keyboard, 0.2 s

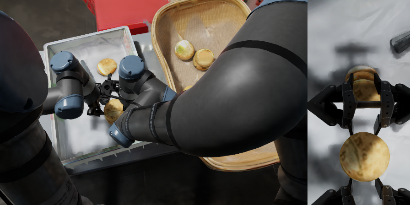R -115 816 376, -15 99 1, 9 1 100, 48. L -220 816 385, 16 99 -2, 9 0 100, 45. Camera 894, -1 89 45, 100 1 0

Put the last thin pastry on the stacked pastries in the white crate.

R> f1 L> f2 s1 x1
